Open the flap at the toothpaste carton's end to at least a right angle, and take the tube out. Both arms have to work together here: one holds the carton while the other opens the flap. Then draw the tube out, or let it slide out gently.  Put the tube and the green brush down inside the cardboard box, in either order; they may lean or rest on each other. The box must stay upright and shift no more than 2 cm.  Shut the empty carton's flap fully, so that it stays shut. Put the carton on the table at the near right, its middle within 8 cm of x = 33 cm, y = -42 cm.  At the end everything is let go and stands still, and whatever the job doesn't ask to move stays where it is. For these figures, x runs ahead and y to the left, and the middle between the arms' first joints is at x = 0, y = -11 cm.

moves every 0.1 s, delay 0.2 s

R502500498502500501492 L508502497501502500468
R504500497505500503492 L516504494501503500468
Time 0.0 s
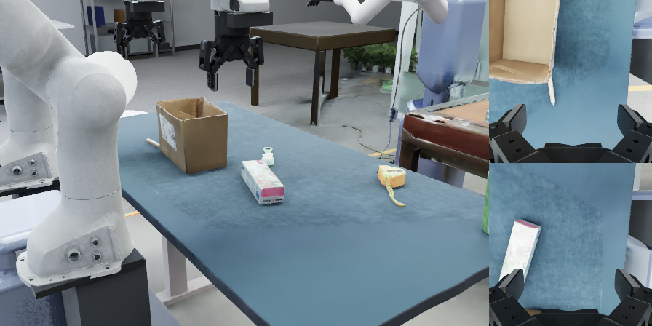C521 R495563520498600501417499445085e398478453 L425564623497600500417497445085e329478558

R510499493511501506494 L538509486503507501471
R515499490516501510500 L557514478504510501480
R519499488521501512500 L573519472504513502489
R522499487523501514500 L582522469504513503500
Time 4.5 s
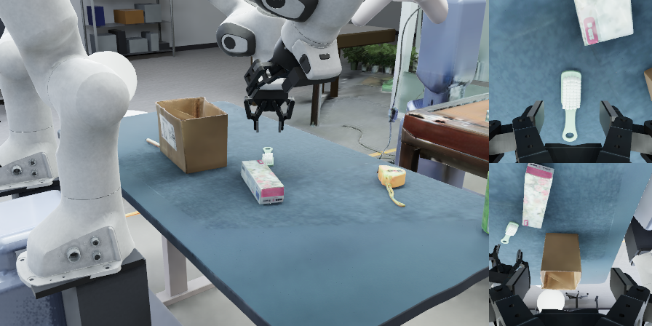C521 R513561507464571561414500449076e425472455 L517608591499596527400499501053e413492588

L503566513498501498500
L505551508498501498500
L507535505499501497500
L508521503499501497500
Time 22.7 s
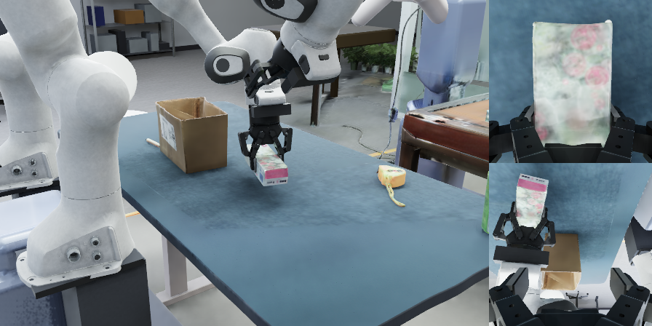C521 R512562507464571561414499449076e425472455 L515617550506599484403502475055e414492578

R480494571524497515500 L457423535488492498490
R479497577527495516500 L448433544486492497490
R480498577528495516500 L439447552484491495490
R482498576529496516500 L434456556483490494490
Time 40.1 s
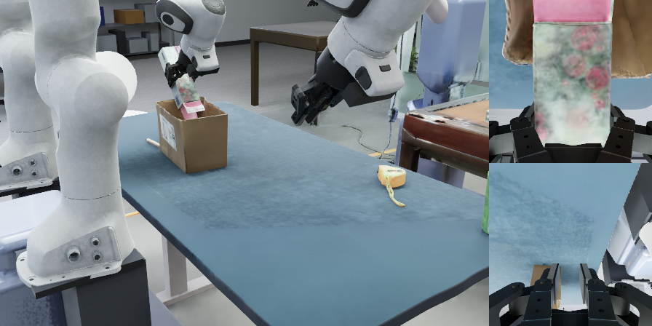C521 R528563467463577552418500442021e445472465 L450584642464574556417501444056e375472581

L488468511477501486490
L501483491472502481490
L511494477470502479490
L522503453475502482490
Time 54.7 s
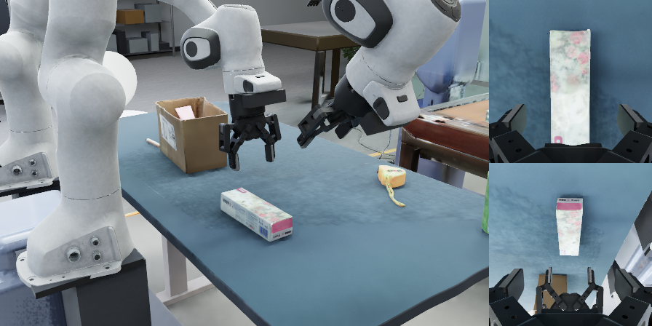C521 R535575469462576553418499442085e459476475 L506604509509599486418499442085e410488571

hold
hold
hold
hold
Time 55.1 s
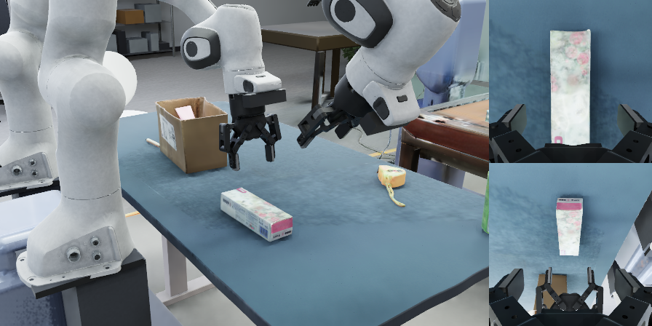C521 R535575469462576553418499442085e459476475 L506603509509599486418499442085e410488571

hold
hold
hold
hold
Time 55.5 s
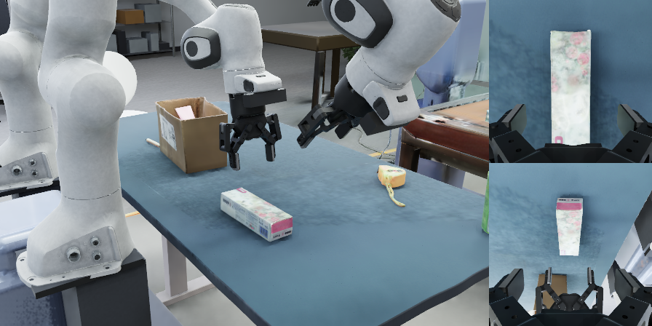C521 R535575469462576553418499442085e459476475 L506603509509599486418499442085e410488571

done
